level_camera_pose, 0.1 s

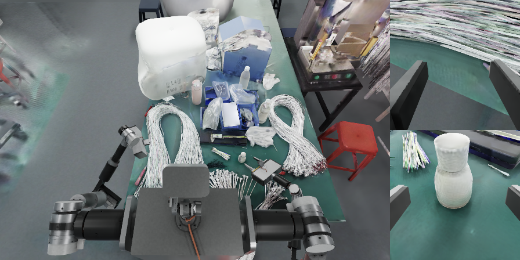R 330 1233 584, -55 43 71, 80 2 60, 65. L -283 1139 621, 12 97 21, 31 16 -94, 44. Camera 1301, 0 84 55, 100 0 0
R583808396445543571580502560065 L429785405512597521531516406044

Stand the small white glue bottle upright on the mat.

R582809396444541572579501561064 L430785405512597521529517406044
